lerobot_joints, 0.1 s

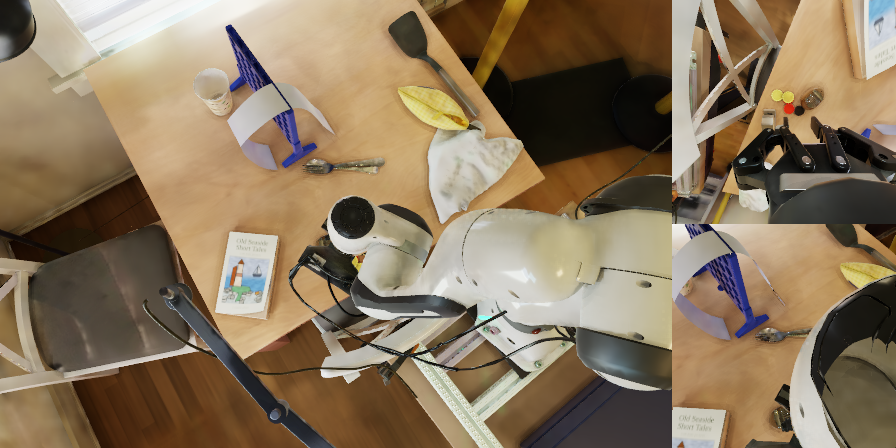R joints -31 -9 70 -160 10 156 101, 314 213 130, 4 -6 -100, 94 35 2, 45. Camera 161 366 1236, 19 -13 -97, -60 -80 -1
{"j1.pos": -30.7, "j2.pos": -9.5, "j3.pos": 70.0, "j4.pos": -159.9, "j5.pos": 9.6, "j6.pos": 155.8, "j7.pos": 100.7, "grip.pos": 51}

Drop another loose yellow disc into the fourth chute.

{"j1.pos": -33.7, "j2.pos": 10.6, "j3.pos": 66.7, "j4.pos": -155.9, "j5.pos": -27.2, "j6.pos": 153.9, "j7.pos": 133.4, "grip.pos": 50}
